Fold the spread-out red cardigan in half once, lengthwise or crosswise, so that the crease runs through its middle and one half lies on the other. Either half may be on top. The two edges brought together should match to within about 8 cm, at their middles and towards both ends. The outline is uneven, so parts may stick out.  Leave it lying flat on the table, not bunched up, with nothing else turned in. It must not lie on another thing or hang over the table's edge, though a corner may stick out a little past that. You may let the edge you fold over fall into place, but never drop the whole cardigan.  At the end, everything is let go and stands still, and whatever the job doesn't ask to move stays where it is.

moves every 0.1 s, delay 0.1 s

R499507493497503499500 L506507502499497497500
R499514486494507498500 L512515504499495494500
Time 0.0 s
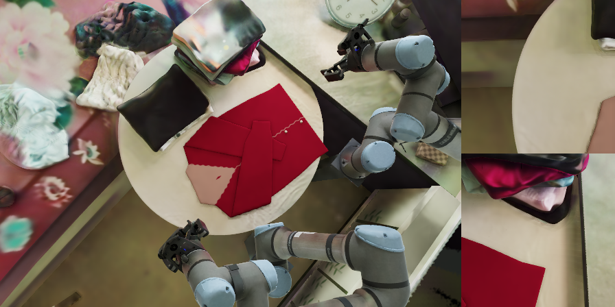C582 R584735358464588532565499576088 L461732221460586532566502575088

R497529473488514497492 L523530508498489488492
R497540462484520495492 L533543511497485483492
R496555448479528493485 L545559515495478478485
R495567437476534491486 L555570517493474474485
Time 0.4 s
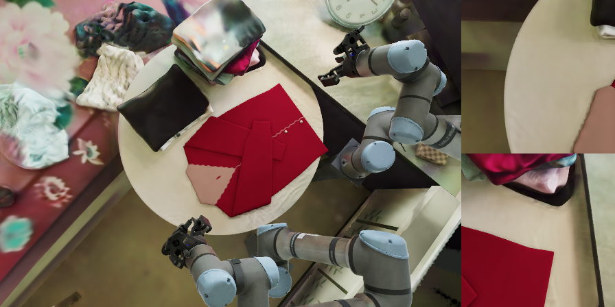C582 R583742351470592526574505567080 L467739223467590527558497581080

R495575429476539490486 L562579519491470474486
R495580424476542489486 L566583519490468474486
R495583422479543488486 L568586519490466476486
R496584421481544488486 L569587519490465478486
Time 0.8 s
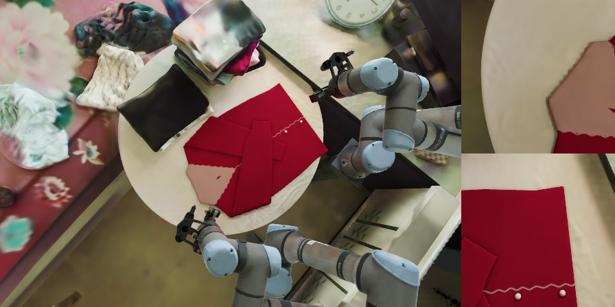C582 R581758336482597515590510543070 L479755227481597516539492592070

R497585421484545489485 L569588518491465481485
R497585421486545490486 L568589517491464484486
R498585422490546492485 L568589517493464488485
R498586423492546494486 L567589516494464491486
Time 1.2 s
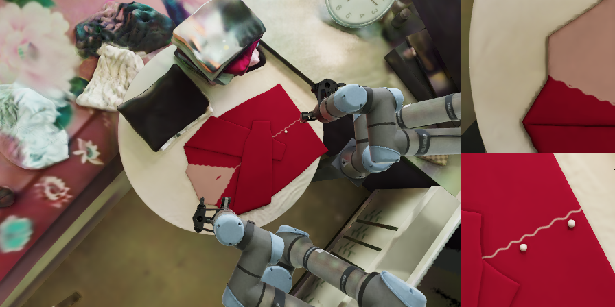C582 R580778317495600505600505506055 L496776231494600505509495599056

R500587424495546496488 L567590514496464494488
R501587425497546497489 L567590513498464497489
R503588426498545499495 L566591511499464498495
R504589427499545499500 L566592509499465499500
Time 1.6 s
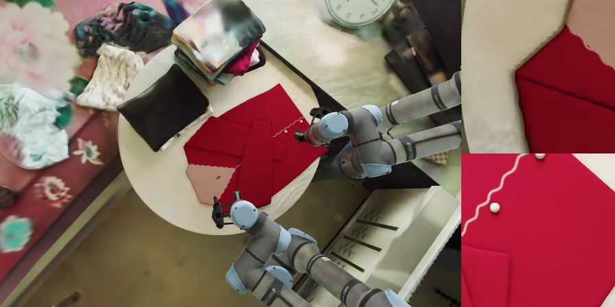C582 R578801296500600500593500464040 L514801236500600501475499597041

R507586433500543500500 L561588505499466500500
R509582438500541500500 L558583502500468500500
R512572449500535500500 L549573497500473500500
R513563458500529500500 L542564494500477500500
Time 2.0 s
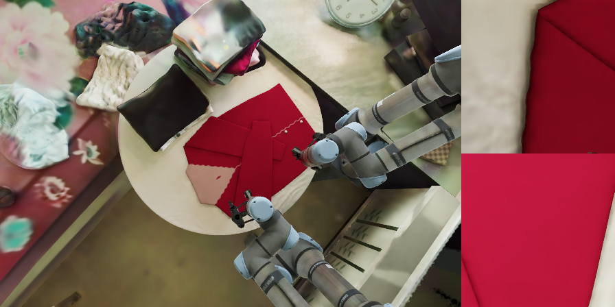C582 R579822280500600500575500434040 L528821237500600500449500586041

R513550469500520500500 L532550492500484500500
R512539478500513500500 L524539492500490500500
R509526486500507500500 L515526493500495500500
R506516492500504500500 L509516495
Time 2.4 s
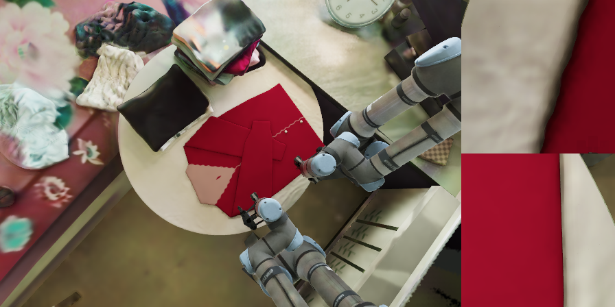C582 R582832273500600500564500423040 L534832236500600500439500580041

R503508496 L505508497
R502504498 L503504499
R501502499 L502502499
hold
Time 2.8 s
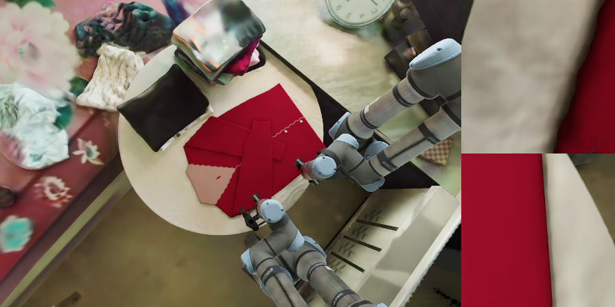C582 R583835272500600500562500421040 L536835235500600500438500579041

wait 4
R499500501 L499500501
R499501502
R498501502 L498501502
R498502503 L498501502
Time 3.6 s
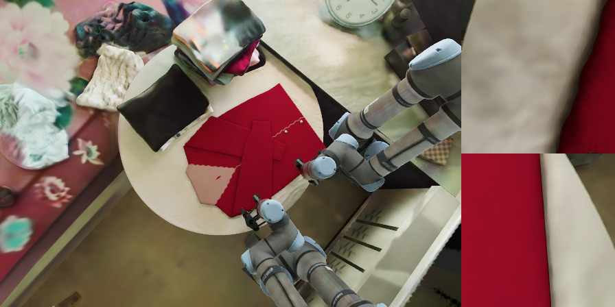C582 R583835272500600500562500421040 L537835235500600500438500579041

R498502502 L498501503
R498502502 L498501502
R498502502 L498501502
R498502503 L498501502
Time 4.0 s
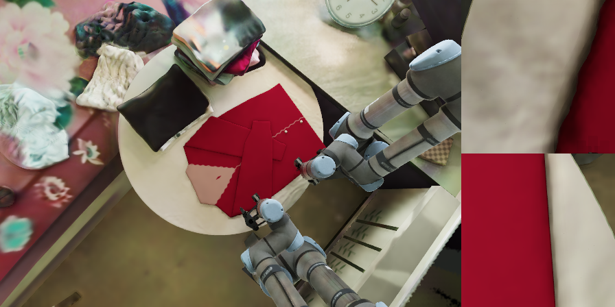C582 R583836273500600500562500421040 L536836235500600500438500579041

R498502503 L498501502
R498502503 L498501502
R498502502500499499460 L498501502500499500460
R499501501500499499460 L499501501500499500460
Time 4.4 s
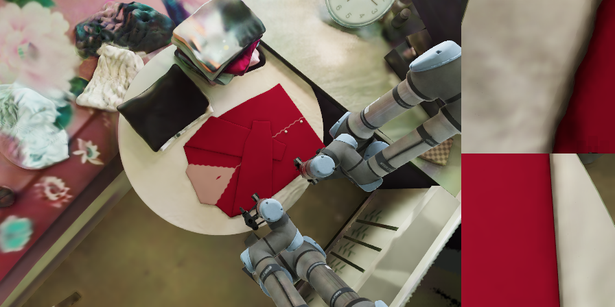C582 R582836273500600500562500421040 L536836235500600500438500579041

R499501501500499500460 L499500501500499500460
R499499499
R499499499500500500476 L500500500500500500475
R500499499500500500490 L500500500500500500490
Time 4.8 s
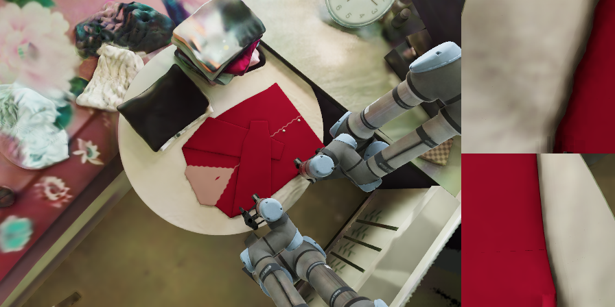C582 R582837274500600500562500422010 L536836236500600500438500578000

R500499500500500500490
R500500500500500500490
hold
hold
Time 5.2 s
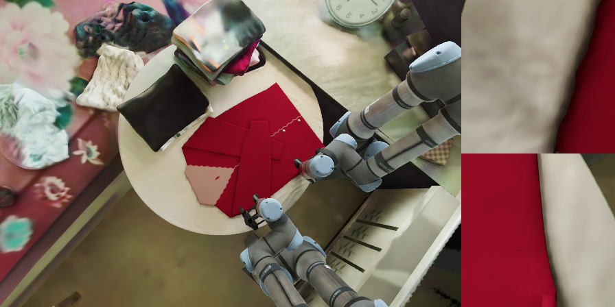C582 R582837273500600500562500422010 L536836236500600500438500578000

hold
hold
hold
hold
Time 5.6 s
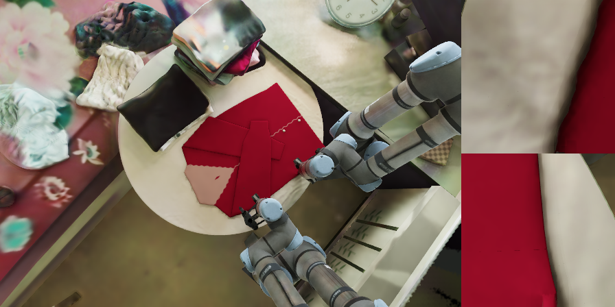C582 R582837273500600500562500422010 L536836236500600500438500578000

hold
hold
hold
hold
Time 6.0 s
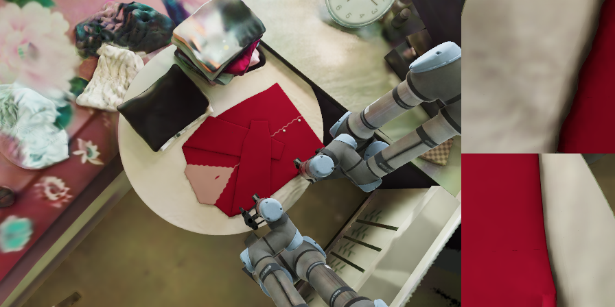C582 R582837273500600500562500422010 L536836236500600500438500578000

hold
L500500500500500500540
L500500500500500500540
L500500500500500500540
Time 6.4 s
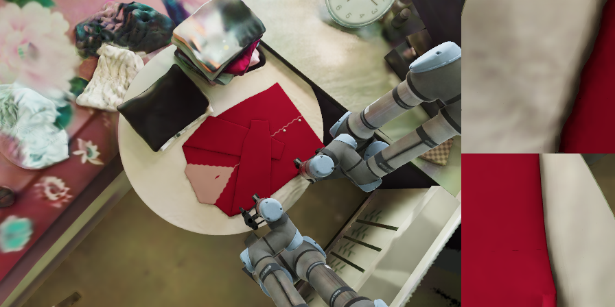C582 R582837273500600500562500422010 L536836236500600500438500578001

L500500500500500500540
L500500500500500500525
L500500500500500500510
hold
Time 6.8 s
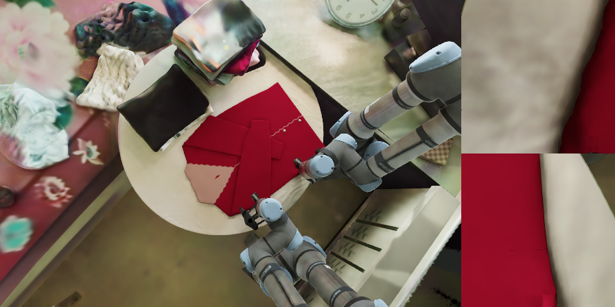C582 R582837273500600500562500422010 L535836236500600500438500578041

hold
hold
hold
hold
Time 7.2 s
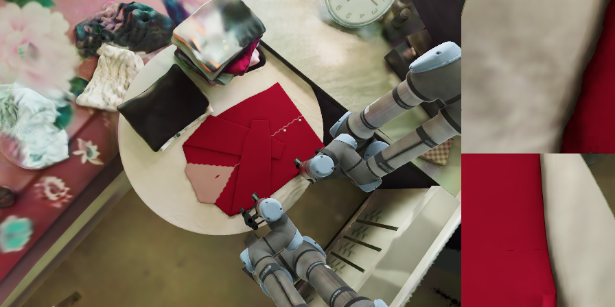C582 R582837273500600500562500422010 L535836236500600500438500578041

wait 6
L500501500
L501502499
L501503499
L501504499
L501504499
L501504499
L501504499
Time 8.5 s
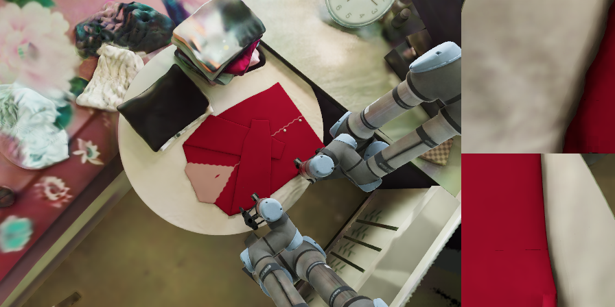C582 R582837273500600500562500422010 L536837236500600500438500578041

L501504499
L501504499
L501505499
L501505499
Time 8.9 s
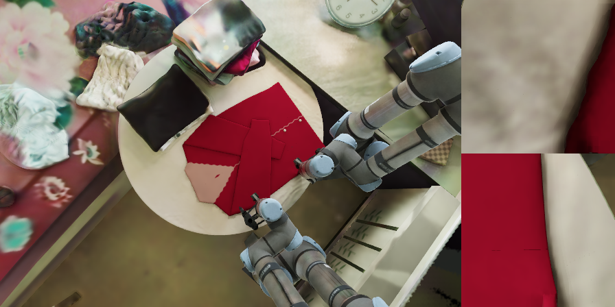C582 R582837273500600500562500422009 L536838236500600500438500578041

L501504499
L500504499
L500504500
L500504500
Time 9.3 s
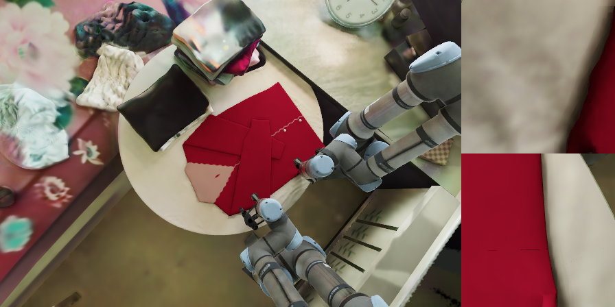C582 R582837273500600500562500422009 L536839236500600500438500578041

L501505499
L500500500
L500500500
hold
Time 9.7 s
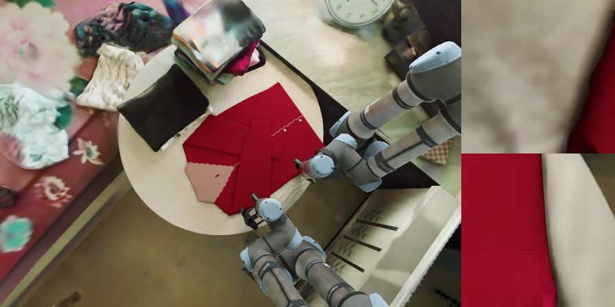C582 R582837273500600500562500422009 L536839236500600500438499578041

hold
L500500500500500500460
L500500500500500500460
L500500500500500500460
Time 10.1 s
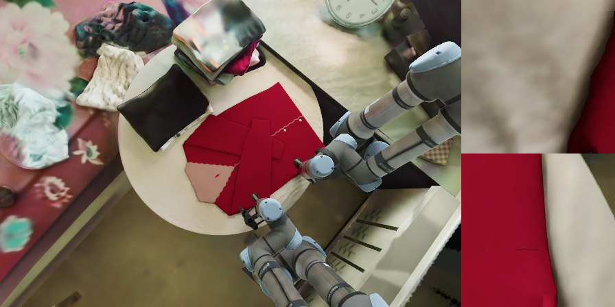C582 R582837273500600500562500422009 L536839236500600500438500578041

hold
L501501499500500500474
L501501499500500500484
L501501499500500500484
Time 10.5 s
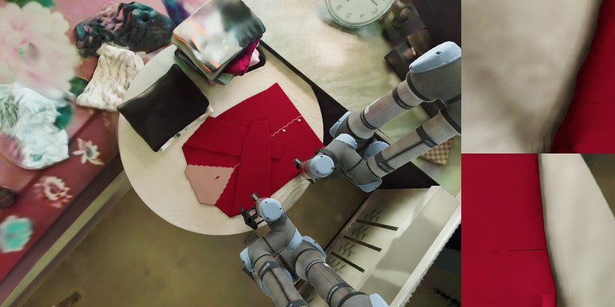C582 R582837273500600500562500422010 L535839236500600501438499578017

L501501499500500500484
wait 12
R500493500 L501494499499500499490
R499486499 L501486499
R499471500499501499490 L499471500498500498490
R499459501 L498457502498500498490
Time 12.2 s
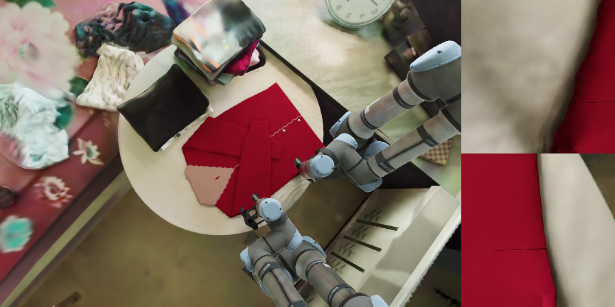C582 R582835273500600500562500422010 L535838236500600500438500578017

R497442504497501498490 L494438506497500497490
R496429507496500498490 L491423510496500497490
R491419514495500497490 L486413516496500497490
R487412519495500496490 L482408521495500496490
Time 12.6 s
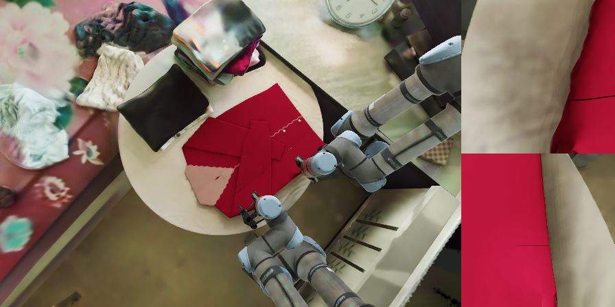C582 R581821274502600498562497421010 L534822238503600497438504579017

R480412528494500495490 L476409529494500496490
R474413536493500494490 L470412535494500495490
R470424541493500494490 L467424539494500495490
R468434543493500495490 L466435541494500495490
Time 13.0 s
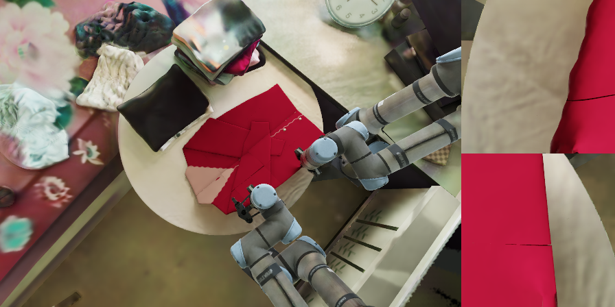C582 R576802280505600494561492421010 L529803244506600493439509578017

R471451538494500496490 L469451537495500496490
R475464533496500497490 L474464532496499497490
R482477523497500498490 L482478523497499498490
R489487514 L488487514
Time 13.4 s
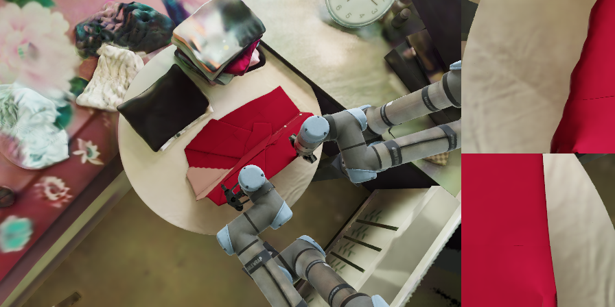C582 R570789289509599489561486422010 L522790252509599488439515578017

R494493508 L493494508
R497497504 L496497504
R499498502 L498499502
hold
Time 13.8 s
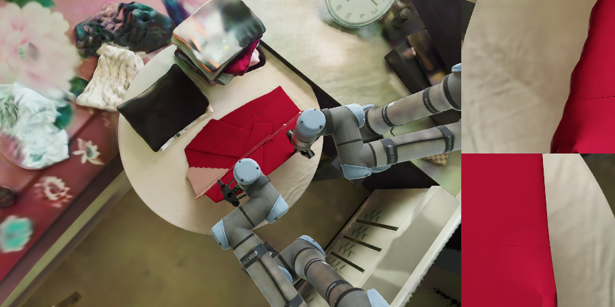C582 R567787292510599488561484422010 L520788255510599487439516577017

hold
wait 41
R499498500501500501491 L500497501502501501490
R499496500503500502491 L500495501503501502490
R499494500504499504491 L500492501505501504490
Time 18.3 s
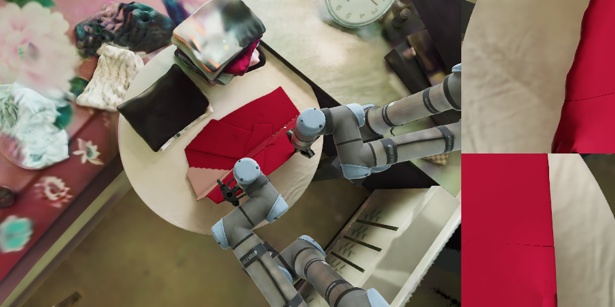C582 R567786292510599488561485422010 L520788255510599488439516577016

R499493500505499505491 L500490501506501504490
R499493500505499505491 L500490500506500505490
R500494500505499504491 L500491500506500504490
R500495500504500503491 L500494500504500503490
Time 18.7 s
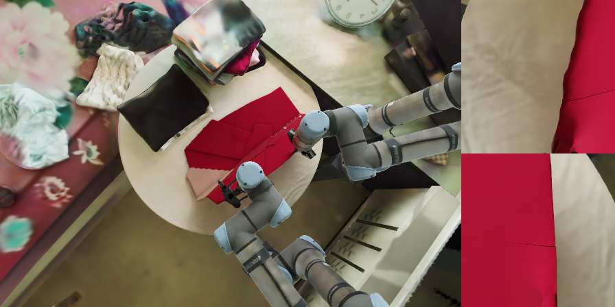C582 R567785292506600492562490422010 L519785255506600492439510578016

R500497500503500502491 L500496500503500502490
L500498500
L500499500501500501486
L500500500500500500488
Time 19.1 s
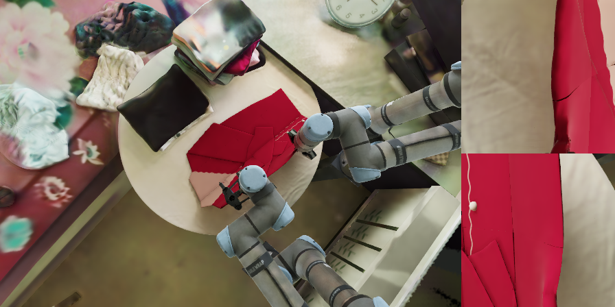C582 R567784293504600495562493422009 L519784255504600495438507578012

L500500501500500500489
L501500501500500500490
L501500501500500500490
L501500501500500500490
